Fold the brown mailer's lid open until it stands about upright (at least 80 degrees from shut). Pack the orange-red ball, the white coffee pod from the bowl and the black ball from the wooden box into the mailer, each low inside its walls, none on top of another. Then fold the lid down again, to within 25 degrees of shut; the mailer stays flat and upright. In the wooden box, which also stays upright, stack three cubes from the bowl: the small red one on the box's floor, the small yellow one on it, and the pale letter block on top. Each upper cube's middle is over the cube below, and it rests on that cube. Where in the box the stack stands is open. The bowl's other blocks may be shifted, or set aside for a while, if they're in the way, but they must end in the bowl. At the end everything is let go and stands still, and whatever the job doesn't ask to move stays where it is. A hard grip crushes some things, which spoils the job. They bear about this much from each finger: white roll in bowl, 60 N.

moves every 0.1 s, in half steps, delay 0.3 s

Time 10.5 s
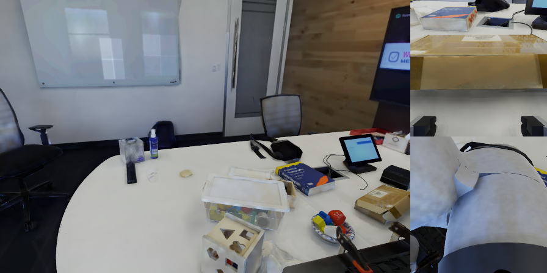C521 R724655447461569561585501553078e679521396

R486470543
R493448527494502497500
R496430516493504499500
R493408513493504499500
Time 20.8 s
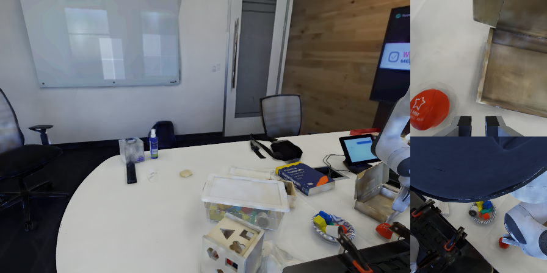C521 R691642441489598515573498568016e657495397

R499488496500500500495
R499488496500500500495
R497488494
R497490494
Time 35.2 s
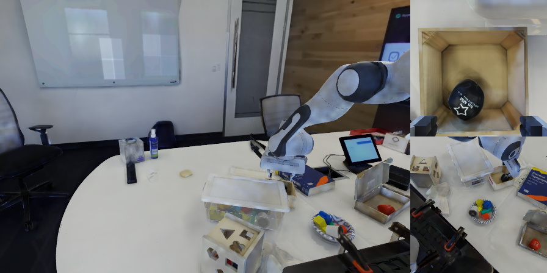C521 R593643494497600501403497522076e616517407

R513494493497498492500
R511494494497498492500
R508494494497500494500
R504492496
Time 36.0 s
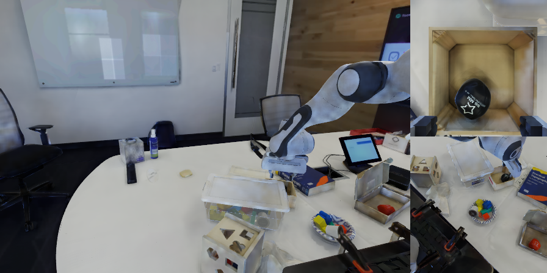C521 R595643494500600500402500520076e616517407

R499500496
R500502494
R500500494
hold
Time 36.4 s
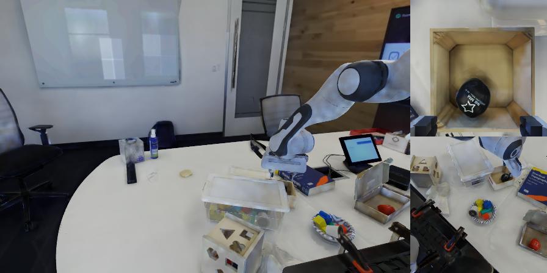C521 R595642494500600500402500521076e616516407

hold
hold
hold
hold
hold
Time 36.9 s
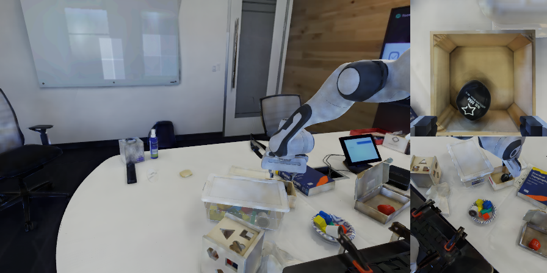C521 R595642493501600500402501521076e616516407

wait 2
R502522513501500501495
R503540523501498501495
R503560523501498501494
R500574523501498501494
R496580524501498501494
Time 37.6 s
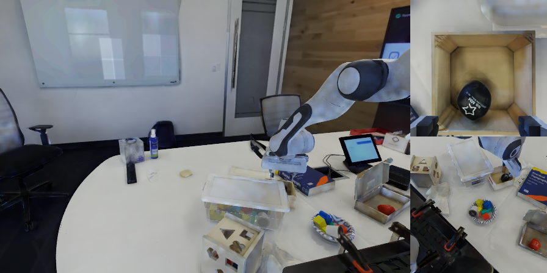C521 R595642493501600500402501521071e616516407

R493580524
R489572526
R485564527
R486554526
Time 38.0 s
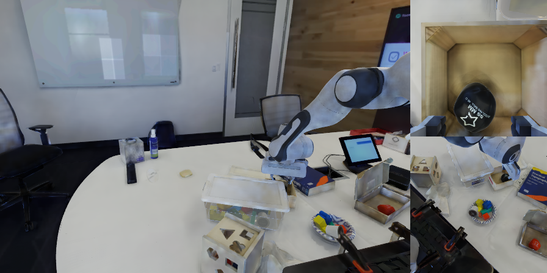C521 R596648493501600499402501521060e616521407

R488544524
R492534517
R494526511
R496520507
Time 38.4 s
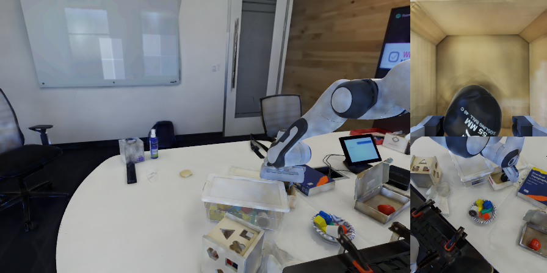C521 R595656494501600499402501521062e615528408

R497518506
R497516506
R499516504
R499516504501498501495
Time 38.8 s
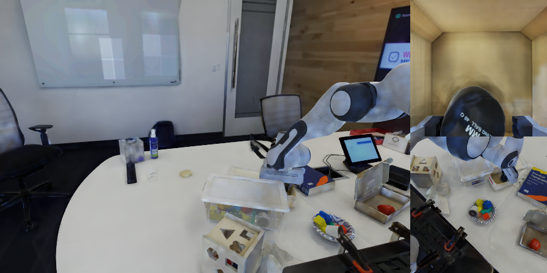C521 R594658494501600499402501520062e615530408

R499516504501498501495
R499516504501498501494
R499516504501498501494
R499514504501498501494
R497512506501498501494
R497510506501498501494
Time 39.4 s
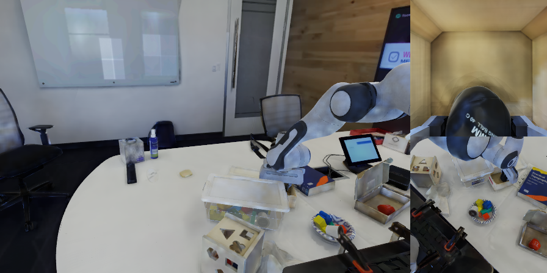C521 R594658494501600499402501520052e615531408

R497508506501498501494
R499506504501498501494
R499506504501498501495
R499506504501498501495
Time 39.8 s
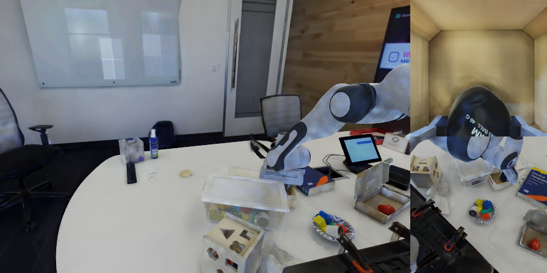C521 R594659494501600500402501520045e615531408

R499480493501498501507
R498454479
R497420469
R497388460497500500500
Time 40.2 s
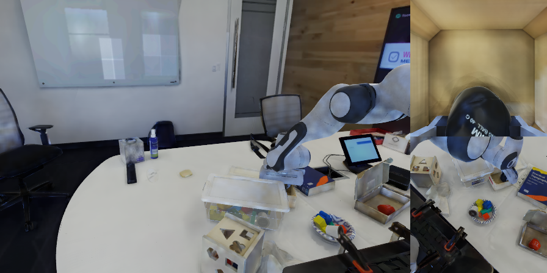C521 R594659494501600500402501520045e615531408

R511368446496516501500
R525364432494532503500
R563394410494548503500
R597426393494558506500
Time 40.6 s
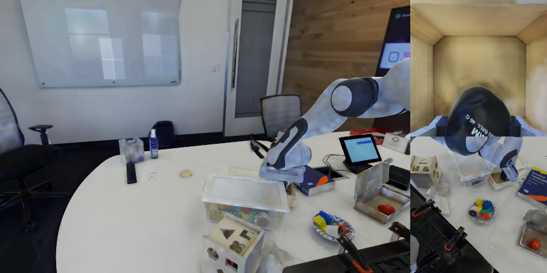C521 R593653494500600502402500520045e615525408

R626452374494564506500e560376467
R642466361494568509500e573388468
R644468353494568509500
R637464352496568510500
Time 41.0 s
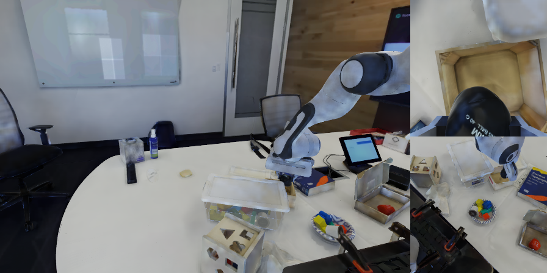C521 R601642487500600502408499539045e617510405

R627460353496568510500
R622458356496568510500
R620458357496568510500
R622460359497568509500
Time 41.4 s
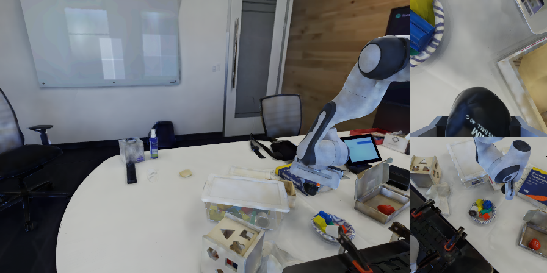C521 R621643473498600502422498563045e626501404

R620462360497570509500
R620464360497570509500
R619466365499568510500e618446437
R619466367499568510500e621450431
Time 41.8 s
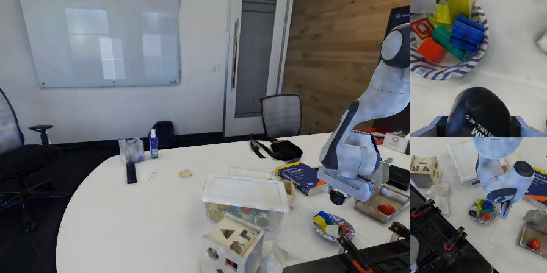C521 R645642453496600502450496587045e640494400

R625468381499572510500
R631470396499576510500
R632472442500582508500
R631476483500584508500
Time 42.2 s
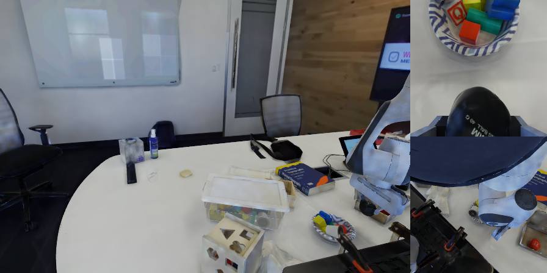C521 R666642436494600504481495598045e657491394

R618480543499582510500
R607488588497580511500
R596498622497574511500e499540530
R589510638499570510500e493560544
